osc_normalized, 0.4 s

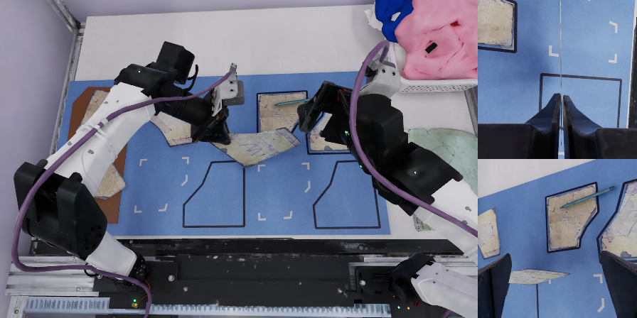R 322 -113 227, 85 24 -47, 1 -90 -44, 88. L 296 86 155, -10 -76 -64, -96 -9 26, 2. Camera 4 6 849, 33 7 -94, 3 -100 -7

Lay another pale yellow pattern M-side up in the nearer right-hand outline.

[-0.011, -0.074, -0.048, 0.008, 0.028, -0.443, -1.00, 0.061, -0.138, -0.092, -0.202, 0.390, 0.044, 1.00]
